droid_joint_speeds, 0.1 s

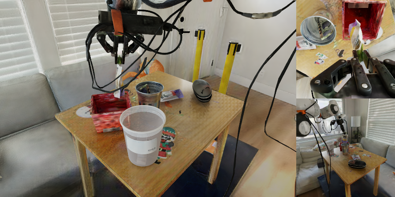R joints 5 26 20 -63 -24 101 68, 723 175 233, 29 -15 -94, 67 73 9, 18. Camera 328 590 435, 49 -70 -52, -82 -57 0

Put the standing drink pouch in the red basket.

[-0.02, -0.02, 0.00, -0.10, 0.00, 0.08, 0.02, 1.00]
